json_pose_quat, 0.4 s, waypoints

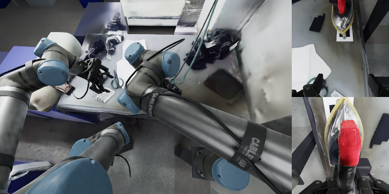R 355 -45 172, -3 -42 -91, 100 -4 -1, 32. L 354 263 203, 0 -50 -86, -100 0 0, 87. Camera 85 -6 752, 36 11 -93, 11 -99 -7
{"right": {"position": [0.355, -0.045, 0.172], "rotation": [0.146, 0.704, 0.676, -0.161], "gripper": 0.032}, "left": {"position": [0.354, 0.263, 0.203], "rotation": [0.185, 0.681, -0.684, 0.183], "gripper": 0.087}}

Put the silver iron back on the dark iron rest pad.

{"right": {"position": [0.407, -0.202, 0.175], "rotation": [0.127, 0.791, 0.571, -0.178], "gripper": 0.000}, "left": {"position": [0.354, 0.262, 0.203], "rotation": [0.186, 0.681, -0.684, 0.184], "gripper": 0.088}}
